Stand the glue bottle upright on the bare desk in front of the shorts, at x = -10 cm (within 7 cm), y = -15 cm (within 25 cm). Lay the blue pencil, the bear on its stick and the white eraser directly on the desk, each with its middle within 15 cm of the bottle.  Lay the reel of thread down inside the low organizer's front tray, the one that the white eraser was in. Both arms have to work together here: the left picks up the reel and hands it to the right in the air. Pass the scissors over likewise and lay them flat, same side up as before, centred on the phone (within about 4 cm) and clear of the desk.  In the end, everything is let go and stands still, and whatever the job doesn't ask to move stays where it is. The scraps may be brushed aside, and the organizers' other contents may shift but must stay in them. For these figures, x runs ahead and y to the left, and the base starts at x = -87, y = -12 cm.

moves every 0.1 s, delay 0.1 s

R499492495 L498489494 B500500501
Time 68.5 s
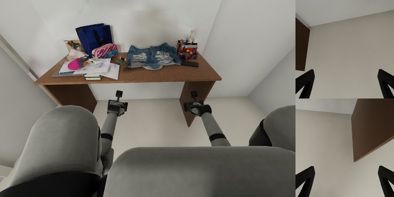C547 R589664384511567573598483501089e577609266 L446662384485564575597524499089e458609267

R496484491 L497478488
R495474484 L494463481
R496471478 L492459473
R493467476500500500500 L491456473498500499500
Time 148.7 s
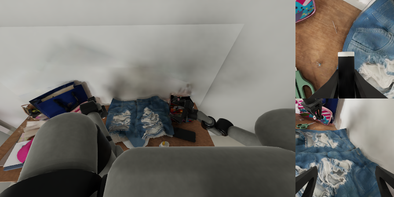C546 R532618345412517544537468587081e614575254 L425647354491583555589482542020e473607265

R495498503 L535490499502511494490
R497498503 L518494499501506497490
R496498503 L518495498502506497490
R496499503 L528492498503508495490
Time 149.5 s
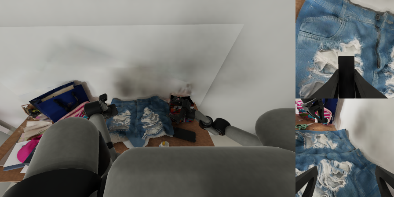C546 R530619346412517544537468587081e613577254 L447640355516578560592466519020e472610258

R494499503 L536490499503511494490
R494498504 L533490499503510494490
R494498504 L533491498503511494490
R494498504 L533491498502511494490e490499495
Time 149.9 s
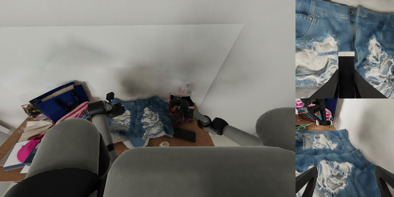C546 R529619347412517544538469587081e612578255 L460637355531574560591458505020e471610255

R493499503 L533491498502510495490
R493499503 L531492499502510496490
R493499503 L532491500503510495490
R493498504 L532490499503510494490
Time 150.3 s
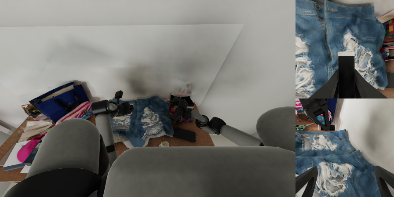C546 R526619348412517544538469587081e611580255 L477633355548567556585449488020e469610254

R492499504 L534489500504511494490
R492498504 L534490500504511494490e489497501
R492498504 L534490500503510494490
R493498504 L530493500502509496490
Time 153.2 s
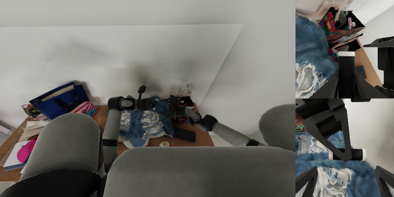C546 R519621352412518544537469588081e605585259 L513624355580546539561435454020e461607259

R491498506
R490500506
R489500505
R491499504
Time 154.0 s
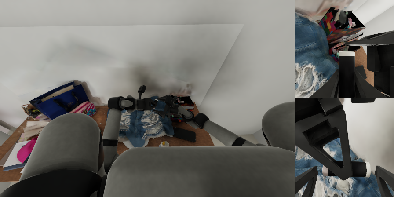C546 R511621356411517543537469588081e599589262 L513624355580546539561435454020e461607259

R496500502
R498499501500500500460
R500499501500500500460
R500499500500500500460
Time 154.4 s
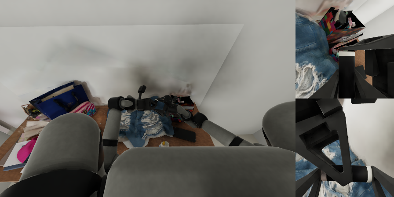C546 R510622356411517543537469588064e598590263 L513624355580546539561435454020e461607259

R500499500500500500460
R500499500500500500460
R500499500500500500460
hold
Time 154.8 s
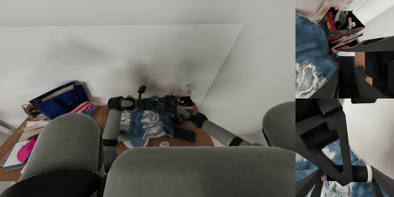C546 R510622356411517543537469588061e598590263 L513624355579546539561435454020e461607259

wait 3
L500499500500500500521
L500499500500500500521
L500499500500500500517
hold
hold
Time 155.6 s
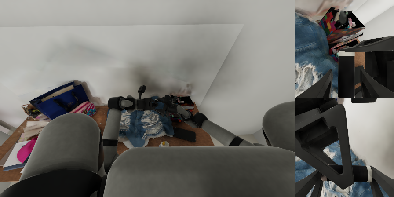C546 R510622357411517543537469588061e598590263 L513624355579546539561435454038e460607259

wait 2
L493495497
L486491493
L475487490
L473486486500500501500
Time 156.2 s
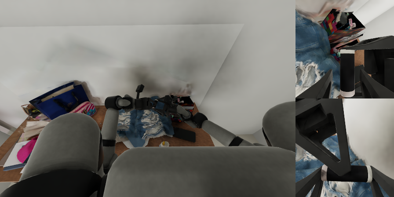C546 R510622357411517543537469588061e598590263 L509621354579546540561436453038e459607258

L481492489
R508501501496505498490 L480498491498498502500e484496492
R517503503492509497490 L472501490496496503500e482495490
R517502502493508498490 L468504494497495505500
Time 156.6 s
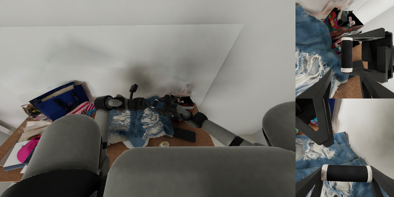C546 R511621357413520545539471587061e599589263 L500618350578548540563436456038e454606256

R519507501492509497490 L474507493497495505500
R521507501490512497490 L472510493495493506500
R518505501492510497490 L473510495496493506500
R519506501492510497490 L475508496496494505500e489496493
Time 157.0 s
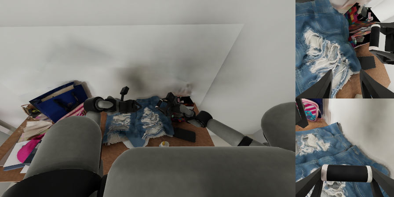C546 R518623358420528554550480584061e604586261 L487622348569557544572440466038e451606253

R521507501490512497490 L470510495496492506500e488495492
R518505501492510497490 L469512497496492506500
R519506501492510497490 L472513495495493506505
R522506501491512497490 L470513494494493506505
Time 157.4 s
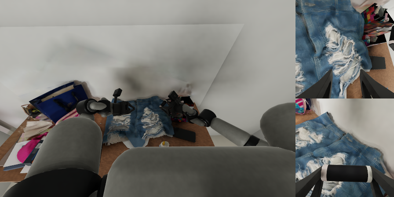C546 R525625359430538560561488579061e606583260 L476624347560564547579444475039e448605250

R519505501492510497490 L471510496496493505500e492496495
R518507500492509497490 L474511496496493505500e492496495
R521507501491511497490 L468513494494492507500
R519504502493510497490 L470511495495492506500
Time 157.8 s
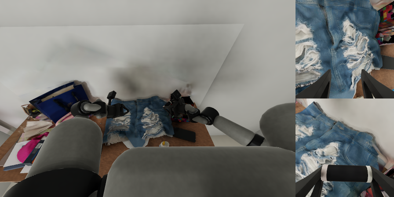C546 R532627360440548564571495570061e608581259 L465628345551571548585449487042e446604249

R518505501492510497490 L473510496496492505500
R521507501491512497490 L470512495495492506500
R519504502493510497490 L472512494495493506500e498498499
R517504502493510497490 L473511495495493506500
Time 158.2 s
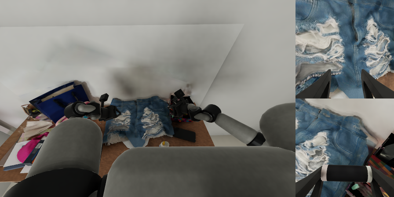C546 R540631360452558566581500559061e608581260 L453633344538579548590456499042e447604249

R520505503492512497490 L468512495495491506500
R517503504494510498490e492511497 L471510495496492505500
R517504503493510498490e489516496 L473510495495493505500
R519510499491512498490 L468512495494492507500
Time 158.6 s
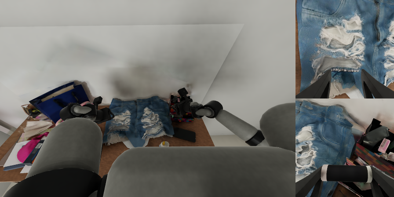C546 R549632362465567565588501547061e607583260 L442637341528584547592464511042e446604249

R513510498492510499490 L471509496496492506500
R518509501493511498490 L473508496496493505505
R522510501492513497490e477524497 L468511495495492506505
R518508501493511498490e474526495 L471509496496493506500
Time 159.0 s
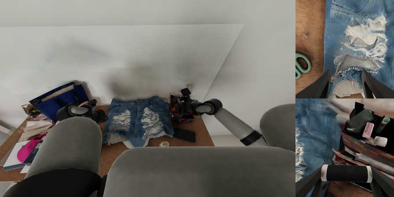C546 R556635362477575562595502532061e602588260 L431642339516589542593472523044e446604250

R513511498493511500490 L471508496496493506500
R517514498491512498490 L465509496496491507500e503499508
R518511500493511498490e462523501 L469507496497492507500e505500508
R513511500493511500490e463519504 L477508498497494504500
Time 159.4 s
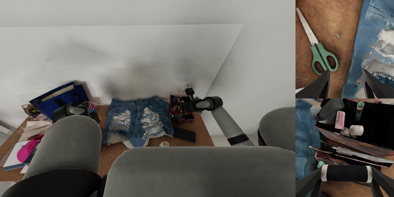C546 R564638363489581557599501517061e590598260 L417646337501593538593485535045e445603252

R515514499492512499490 L477512498496494503500
R515513499492511499490 L475511497496494504500
R510514499495507499490 L483509500498496504500
R507514501498505499490 L490510503499498503500e504500506
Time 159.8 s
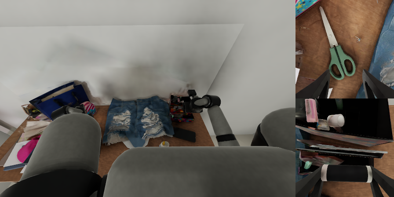C546 R570644362498587549600501503061e579604262 L409651336495594533590490543045e445602255

R506514500498503499490e487504500 L494511502e505500506
R504511500499503499490e485504500 L498509503
R501510499 L500507503500499499500
R503512496498502500490 L498506502
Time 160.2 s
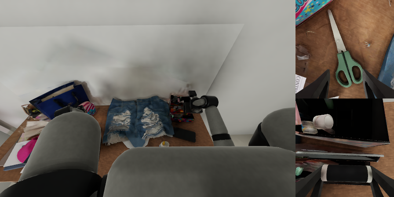C546 R572648363501588548600500499061e574605263 L406654337492595532590493544045e445602257

R504511497498502499490e489503499 L498505503
R504509499e486504500 L498506502
R500509498498502501490 L497506501500499501500
R501508496498502501490 L498504501
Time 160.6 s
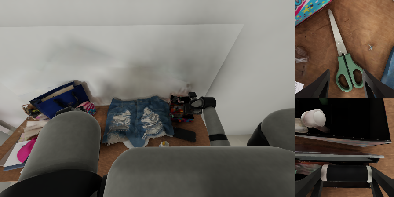C546 R573650364503588548600498497061e572605263 L405657338492595531589493545045e445602258

R502505496 L499501501
R503502497
R502503497
R502503497
R502502497
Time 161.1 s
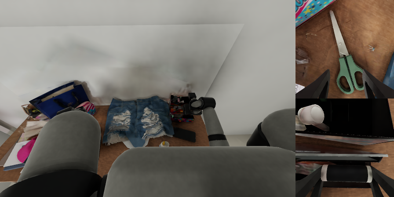C546 R573652363502589546600499496061e571606264 L405657338491594531589494545045e445602258

R501502498
hold
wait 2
R498505496494502500490 L500507503
R495509493489503500490 L500514505
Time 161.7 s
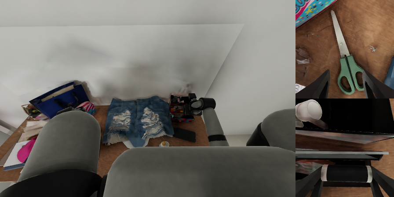C546 R573653363502589546600499496061e570606263 L404657338490594531589494546045e445602258

R495504498492501500490 L501510503
R498500505 L499507502
R501504503e491500503 L499507504
R500508500499501500490e490501501 L499509503
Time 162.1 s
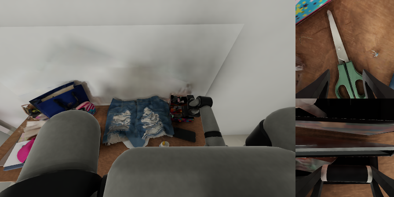C546 R573657360504593536600498494061e567605267 L405663340491594531589494546045e445601259

R494507500 L499507503
R498506500 L498504503
R500504502 L498504503
R500505502500500500490 L498505502
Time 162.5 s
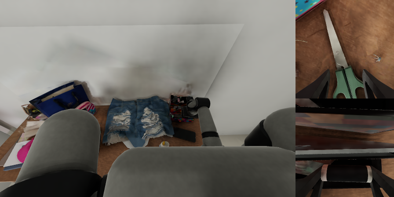C546 R572660360503594535600499493061e565606267 L405666341491594531589493546045e445601261

R499506500 L498505502
R499502502 L499502502
R498498503501500500514e494499502 L499499501500501500460
R498498502500500500507e494499502 L499498500500501500460
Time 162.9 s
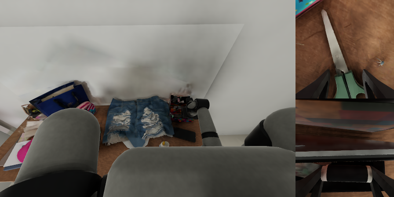C546 R573663360504594534600498492062e565606267 L404668341491595531589493546039e445600262

R497498502500499501505 L499499500500500500468e503500502
R499499501 L499499500500500500469e504501502
R499498501 L501498501500500499469
R499498501 L501499500
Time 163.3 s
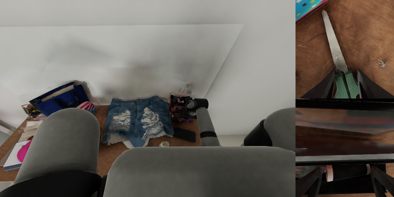C546 R572663360504594534600499492068e563606268 L404668341490594531589494545032e445600262

hold
hold
hold
hold
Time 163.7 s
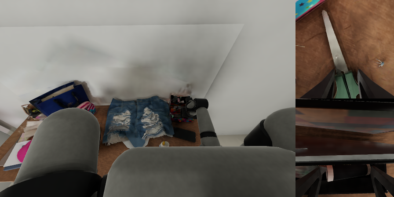C546 R572663360504594534600499493068e563606268 L404668342491595531589494545032e445600262

hold
hold
hold
R501487498505497498500 L501491500502500500490
R501475497510494495500 L501483500504500500490
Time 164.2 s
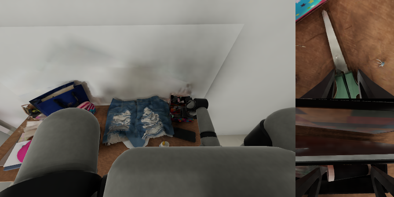C546 R572663360503594534600499493068e563606268 L404668342491595531589494545032e445600262

R501469494513492493500 L501471502507500499490
R500472490513491493500 L504466501507500498490
R495472493513490491500 L508464502509499497490
R489473497513490490500 L513462506511499495490
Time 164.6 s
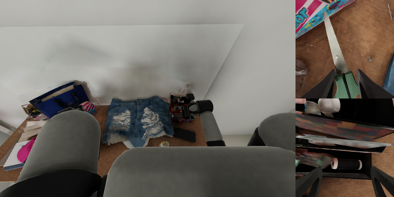C546 R570648360506585553599490505068e570608257 L403655342492591540589489545031e446602258

R481476500512489489500 L518468508510499492490
R480479502511489488500 L521474511510499490490
R476480504510489488500e508497494 L523480513510499489490
R476479506511489488500e506496498 L523482514510500488490
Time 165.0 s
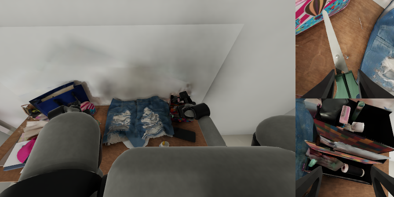C546 R562639360507576565596476517068e576607252 L409645344499586550586475545031e450604258

R472478507511488489505 L522482514510500488490
R474478507511488488505 L520482514510499489490
R477475509512488487505 L521483514510499489490
R476476509512488487500 L522483514510499488490
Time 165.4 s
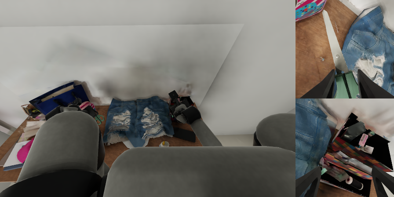C546 R548631362506564577585456530072e579605253 L418639350513577563578453541031e456605260

R475477508511489488500e504494509 L521483514510499488490
R475478508511489488500e501495509 L521483514510499488490e509500504
R470480505510488489500 L521483514510499489490e508500503
R469479504511487489500 L516487511508498490490
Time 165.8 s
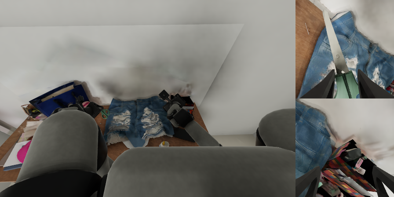C546 R537622364502551586569437535073e582602257 L427631356526563573568434533031e462606263

R473480504511488488500 L517488511508498488490
R473481503512488487500e502492512 L519486512509499488490
R470481501512488488505e499494510 L520484514510499488490
R468485497510488489505 L519485512509498488490
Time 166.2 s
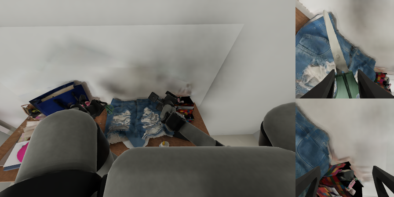C546 R524615364494537593550421535074e585598263 L434627360533551580556422527031e467606265

R467485496510487489500 L518485513510498488490e511500501
R468483497511487489500 L519484513510499488490e509501499
R468484495511488489500e497492513 L518488511508499489490
R467486493511488488500e496494512 L518490510507498488490
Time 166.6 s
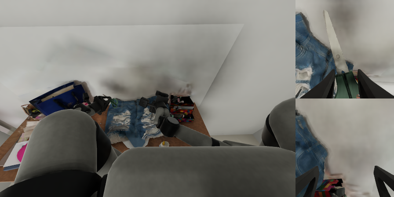C546 R511610361483527595530410531077e585594270 L441620365538532587541410515031e472606267

R464488491510487489500 L521488511508498487490
R464487491510487489500 L521485513510499487490e511501498
R465486491511487489500 L521485513510499488490e507502495
R465486490511487489500 L519489510508499489490
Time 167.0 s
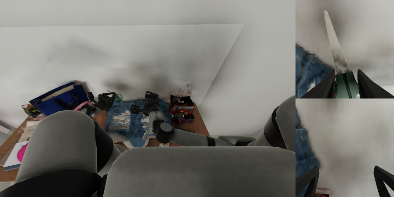C546 R497607357470518594509403522077e584590275 L450614370541514590525403504031e478606269

R464487492511487490500 L518489510507498489490
R465488495509488491500 L519487510508499489490
R475490498506492494500 L514489508506500492490e505501497
R481492505504495497500 L508494505504499494490e501502495
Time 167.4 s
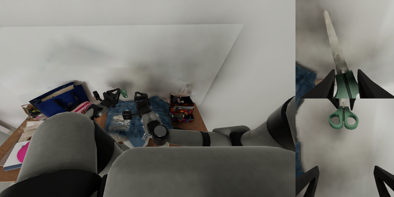C546 R485604353458512590492401510077e581586282 L456609375540498592511401493031e482606269

R484497511503497498500 L507498503502499496490
R486498511502497499500 L506499502501500496490
R488496510 L506496503502500496490
R489497508 L506496503502500497490
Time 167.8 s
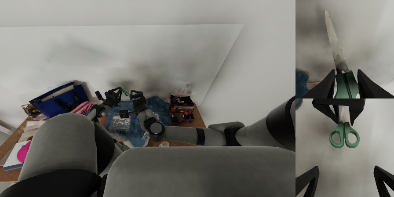C546 R480603357455511589489401506077e577585285 L459608376539493592506401491031e483606268

R490497506501498499500 L505495503502500498490
R491497505 L504496502502499498490
R492498505 L504496502502499497490e499501496
R492498506 L505497502502500497490e499501496
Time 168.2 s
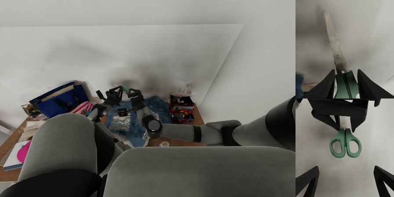C546 R477603359454510588487401505077e575585287 L460606377538489592502401487031e484606268

R492498505501498500500 L503499501
R494498503
R497498501
R497497500
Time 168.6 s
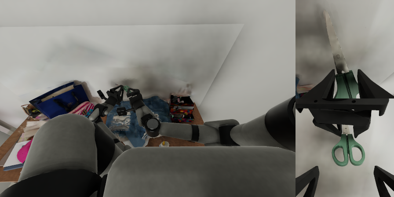C546 R476603361454510588487401505077e573585287 L461606377538487592500401486031e484606267

R497497500
R497497500
R497497500
R498498500
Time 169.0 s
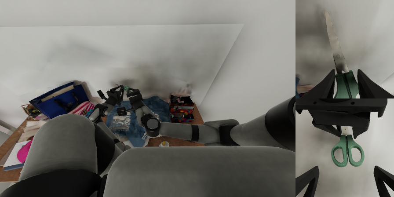C546 R475603361453510588487401504077e573585287 L461606378538487592500401486031e484606267

hold
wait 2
R496499508498500498500
R493499514496501496500
R494496512498501497500
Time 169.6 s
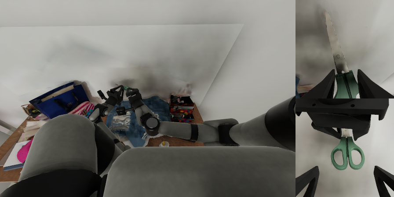C546 R474603363453512587485401506077e572585288 L462606377538487592500401486031e484606267

R494497509
R495503510
R496503510
R494501506
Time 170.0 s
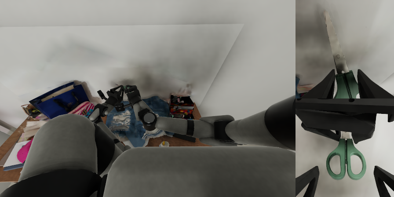C546 R472603367454514588483402507077e569584291 L462606377538487592500401486031e484606267

R495501505499500500500
R496501505
R496501505
R496501506
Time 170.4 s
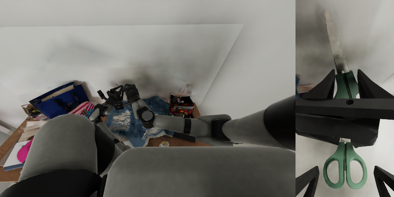C546 R470603370454515588483402507077e567584291 L462606377538487592500401486031e484606267

R498501504
R499501501499500500460
R500501499499500500460
R500500499499500500460
